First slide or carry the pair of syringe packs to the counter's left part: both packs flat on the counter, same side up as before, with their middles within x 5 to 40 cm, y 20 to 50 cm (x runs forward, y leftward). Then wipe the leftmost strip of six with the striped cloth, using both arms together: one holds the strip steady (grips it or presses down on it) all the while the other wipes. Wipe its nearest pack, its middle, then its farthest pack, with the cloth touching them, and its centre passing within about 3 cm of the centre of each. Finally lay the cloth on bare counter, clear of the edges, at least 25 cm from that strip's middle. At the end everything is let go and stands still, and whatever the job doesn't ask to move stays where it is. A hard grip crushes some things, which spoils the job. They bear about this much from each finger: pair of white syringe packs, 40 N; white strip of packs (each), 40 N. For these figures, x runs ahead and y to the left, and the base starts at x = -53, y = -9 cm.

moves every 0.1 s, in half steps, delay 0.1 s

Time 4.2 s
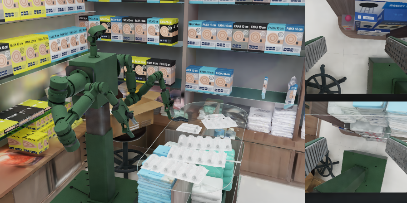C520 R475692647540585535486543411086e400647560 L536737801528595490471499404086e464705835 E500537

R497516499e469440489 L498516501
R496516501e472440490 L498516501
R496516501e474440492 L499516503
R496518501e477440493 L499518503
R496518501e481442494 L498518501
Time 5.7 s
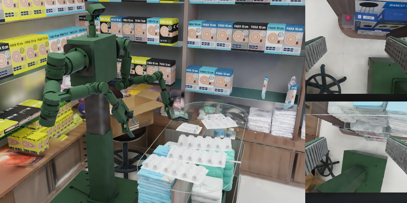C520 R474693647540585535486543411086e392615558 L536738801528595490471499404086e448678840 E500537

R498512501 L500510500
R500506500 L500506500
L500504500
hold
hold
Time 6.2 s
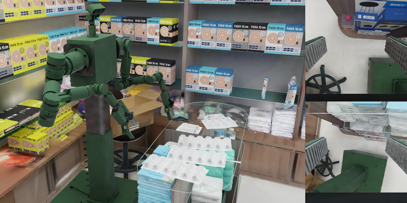C520 R474694647540585535486543411086e392615558 L536739801528595490471499404086e449678839 E500537

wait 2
L494472483502502506500
L487444466506506513500
L489428455504506513500
L490420451504506513500
L489418449504506511500
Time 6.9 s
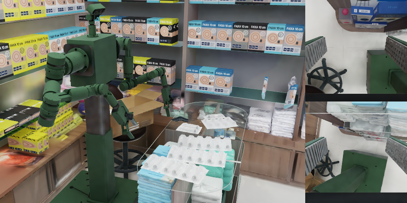C520 R474694647540585535486543411086e392615558 L532725793516598494467500406086e461676830 E500537

L489418449504506511500
L488420449504508513500
L489418449504506513500
L491426453506506513500
L490432457504506511500
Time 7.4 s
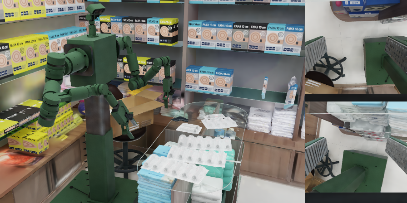C520 R474694647540585535486543411086e392615558 L528704780503600499460501408086e478669813 E500537

L496462476502502506500
L502490493
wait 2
B503496500
B506492500
B509488500
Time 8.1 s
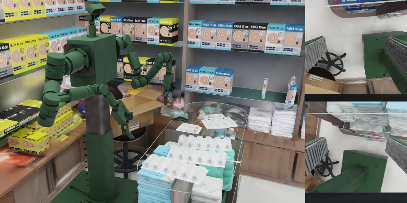C520 R474694647540585535486543411086e392615557 L527699777500600500459500409086e484664806 E500537

B511486500
B512485500
B512485500
B512485500
B512484500
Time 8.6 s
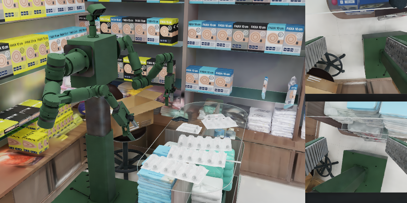C520 R476694641540585535486543411086e394615552 L529699771500600500459500409086e485664801 E500537

B512484500
B512484500
B513485500
B513485500
B512485500
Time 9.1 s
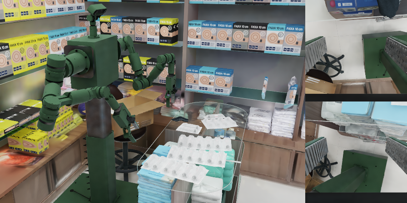C520 R478694635540585535486543411086e396615545 L531699765500600500459500409086e488664794 E500537

B512485500
B512485500
B512485500
B512484500
B512484500
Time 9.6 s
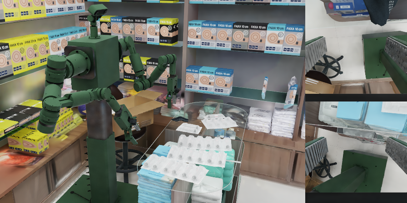C520 R480694629540585535486543411086e398615540 L533699760500600500459500409086e489664789 E500537

B512484500
B512485500
B512485500
B512485500
B512485500
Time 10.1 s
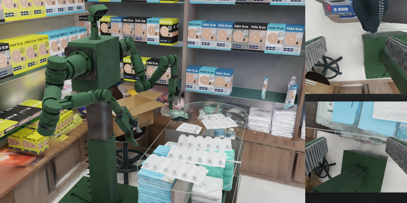C520 R482694624540585535486543411086e400615534 L535699754500600500459500409086e491664783 E500537

B512484500
B512484500
B512484500
B512485500
B512485500
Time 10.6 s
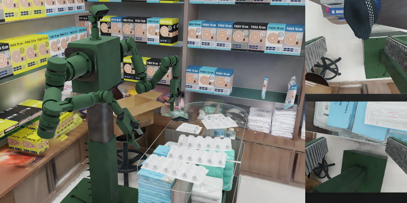C520 R484694617540585535486543411086e402615528 L537699747500600500459500409086e493664777 E500537

B512485500
B512485500
B513485500
B513485500
B512485500
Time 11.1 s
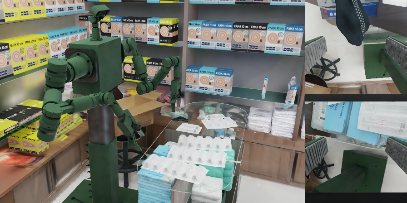C520 R486694612540585535486543411086e404615523 L539699742500600500459500409086e495664772 E500537

B512484500
B512484500
B512484500
B512484500
B512485500
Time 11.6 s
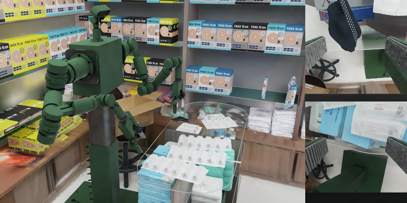C520 R488694606540585535486543411086e406615517 L541699736500600500459500409086e497664766 E500537

B512485500
B512485500
B512485500
B512485500
B512485500
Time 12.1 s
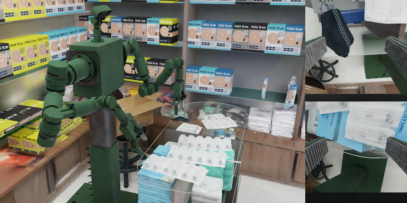C520 R490694600540585535486543411086e408615511 L543699730500600500459500409086e499664760 E500537

B512485500
B512484500
B512484500
B512484500
B513485500
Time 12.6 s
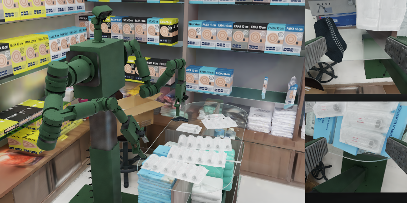C520 R492694594540585535486543411086e410615505 L545699724500600500459500409086e501664754 E500537

B513485500
B512485500
B512485500
B512484500
B512484500
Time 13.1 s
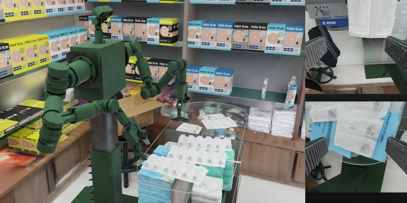C520 R494694589540585535486543411086e412615500 L547699719500600500459500409086e503664749 E500537

B512484500
B512485500
B512485500
B512485500
B512485500
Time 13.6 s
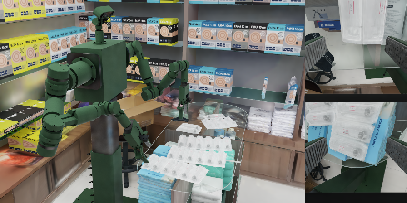C520 R496694582540585535486543411086e414615494 L549699713500600500459500409086e505664743 E500537

B509489500
B506492500
B504496500
hold
hold
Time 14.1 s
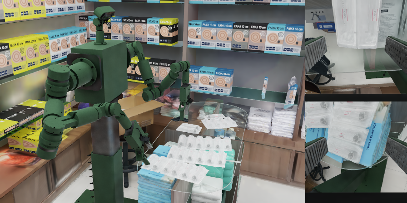C520 R497694580540585535486543411086e415615491 L550699710500600500459500409086e506664740 E500537

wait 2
L511506503500502500495
L522512503500502500495
L525512504500500500492
L523512505500500500492
L522512503500502500492
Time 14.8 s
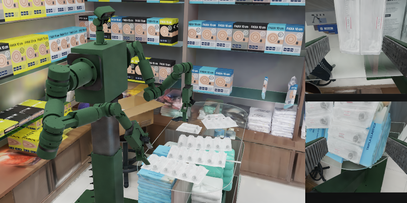C520 R497694580540585535486543411086e415615491 L555702711500600500459500409076e508664742 E500537

L524512503500502500492
L516506503500500500492
L509512503500500500492
L511522503500502500492
L511524503500502500492
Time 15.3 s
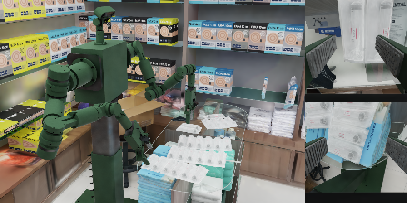C520 R497694580540585535486543411086e415615491 L559706711500600500458500409060e509663744 E500537

L509518503500500500492
L503516503501500502492
L498518501500500500492
L498516501500500500494
L500514500
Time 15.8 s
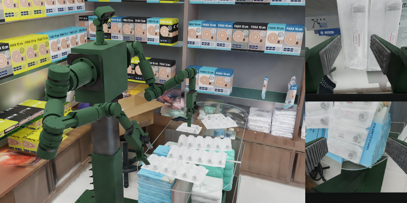C520 R497694580540585535486543411086e415615491 L560711711500600500458500409044e508664746 E500537

L500510500
L499508503
L501506502500500500495
L500502500500500500495
L500500500500502500492
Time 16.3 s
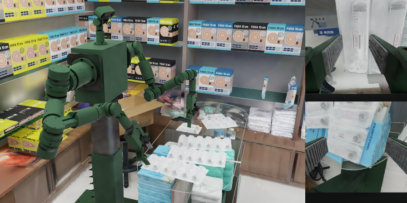C520 R497694580540585535486543411086e415615491 L560713711500600500458500409039e508665746 E500537

L500500500500502500492
L500500500500500500492
L500500500500500500492
L500500500500500500492
L500500500500500500492
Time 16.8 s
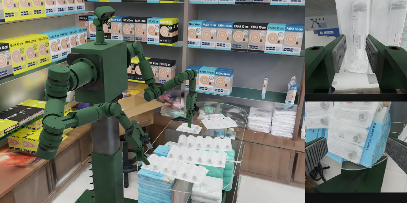C520 R497694580540585535486543411086e415615491 L560713711500600500458500409029e508665746 E500537

L500498500500500500495
L500498500500500500506
L500472500
L500444500
L506418511
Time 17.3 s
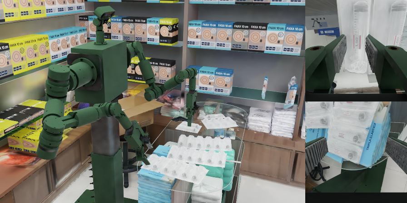C520 R497694580540585535486543411086e415615491 L560707712500600500457500409029e511662745 E500537

L508402523
L510398524
L510398524
L506442513
L504486501
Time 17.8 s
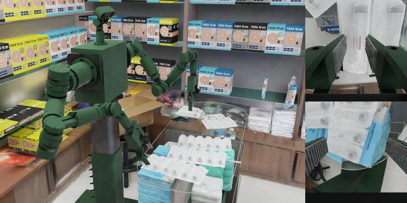C520 R497694580540585535486543411086e415615491 L562684718500600500458500409029e519654742 E500537

hold
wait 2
L505510515501496502500e500502513
L520534561501482504500e501510546
L535556619503466508500e499516587
L542566665503454508500e495514618
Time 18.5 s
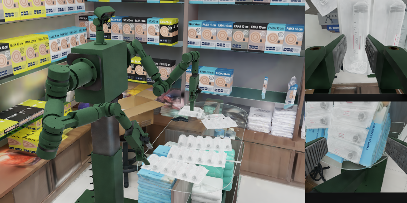C520 R497694579540585535486543411086e415615490 L568693736496600500475499403028e519654756 E500537

L542560697501446504500e488508635
L538542709502446499500e482496635
L532520696503452495500e480486618
L522504661502462493500e482482592
L512496599503476495500e487486555
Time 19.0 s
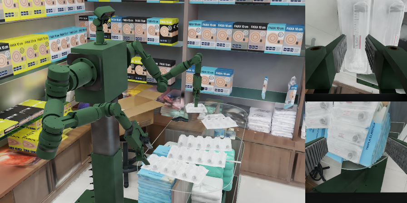C520 R497694580540585535486543411086e415615490 L577700782499600499516499401028e516655781 E500537

L504496537501490497500e496494520
L500500506
hold
hold
hold
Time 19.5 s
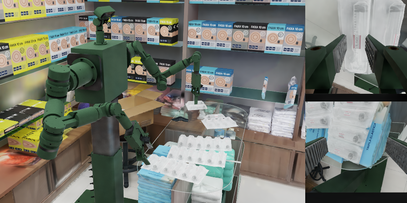C520 R497694580540585535486543411086e415615490 L577700787500600500520500402028e514654787 E500537

L499510498
L501522497
L500528500
L498528501
L498526501501502502500
L500526500
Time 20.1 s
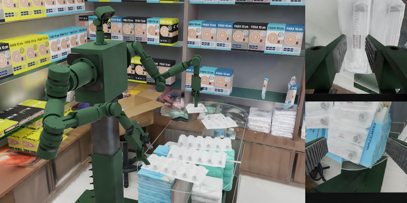C520 R497694580540585535486543411086e415615490 L577707787500600500520500402028e512656786 E500537

L499522498
L497516499
L498514501
L500512500
L500510500
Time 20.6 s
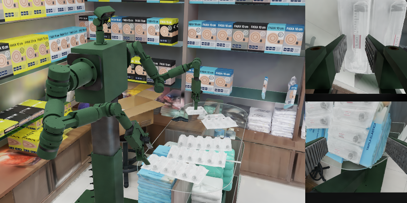C520 R497694580540585535486543411086e415615490 L577712787500600500520500402028e510657786 E500537

L500504500500500500514
L498500501502500499514
L500500500502500499511
hold
hold
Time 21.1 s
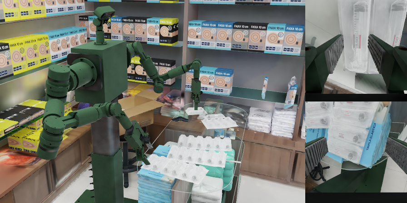C520 R497694580540585535486543411086e415615490 L577712787500600501520501402040e511657786 E500537

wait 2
L500468500
L500438500
L494452487500500500519
L484474476500500500519
L491488486500500500513
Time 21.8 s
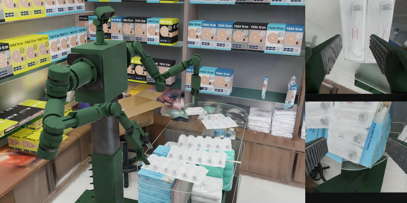C520 R497694580540585535486543411086e415615490 L575703784500600501520501402055e513655785 E500537

hold
hold
hold
L498498494500506500500e498502501
L493496479501526497500e494504502
L486494458505550496500e488510502
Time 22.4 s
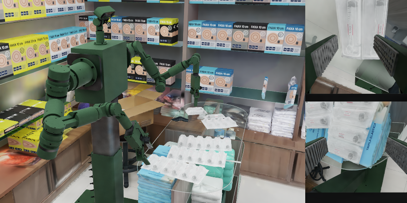C520 R497694580540585535486543411086e415615490 L574702780501600502505502400057e512657785 E500537

L476492440508568497500e488512502
L463494426508584497500e484514501
L449496416506594498500e480516502
L435498410504598501500e480516502
L425500413503596501500e479516501
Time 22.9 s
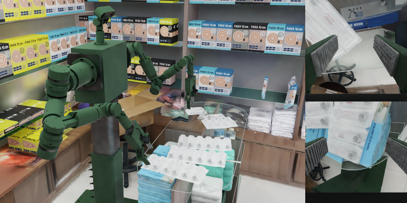C520 R497694580540585535486543411086e415615490 L560700758506600504427507432057e507660785 E500537

L422500423501588502500e479516501
L427500438499576503500e484512501
L441500454499558503500e485510501
L462500475501532502500e491506499
L487500492500510500500e496502501
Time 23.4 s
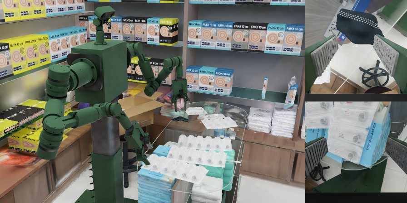C520 R497694580540585535486543411086e415615490 L545700745506600501402506479057e504663785 E500537

hold
hold
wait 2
L501510496
L502522493
L500526494
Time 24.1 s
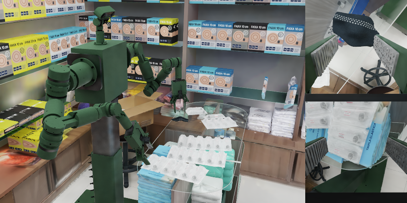C520 R497694580540585535486543411086e415615490 L545703744506600500402506479057e503664786 E500537

L500526494501502502500
L500526494
L501520496
L499516498
L500514500
